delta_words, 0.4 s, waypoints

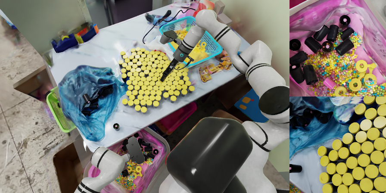R 90 673 435, -42 87 -26, 50 46 73, 5. L -92 808 46, 5 100 1, 40 -2 -92, 18. Camera 838, 0 89 45, 100 0 0

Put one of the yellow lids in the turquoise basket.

R right 84 up 4 away 105 tipaway 24 ccw 12 tipright 13 close 5 L right 11 down 49 near 56 tipnear 5 cw 5 tipleft 9 close 1
